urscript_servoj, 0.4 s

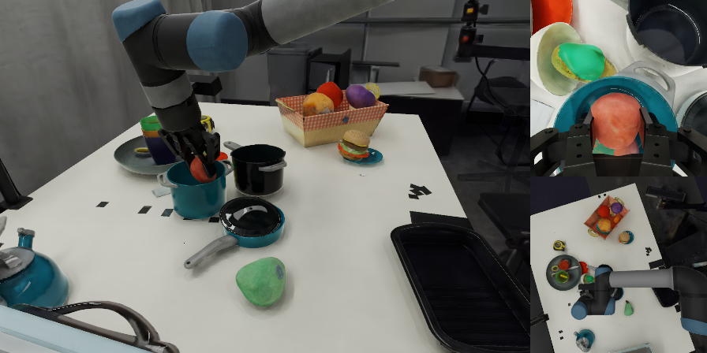R joints -197 -39 61 -108 -105 92, 763 -165 86, -14 -23 -96, -94 33 6, 36. Camera 507 404 403, 19 -85 -49, -98 -21 -1
servoj([-3.4420, -0.6842, 1.0642, -1.8839, -1.8396, 1.6065])
rq_move(148)

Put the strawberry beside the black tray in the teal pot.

servoj([-3.4419, -0.6815, 1.0757, -1.9005, -1.8401, 1.5967])
rq_move(91)
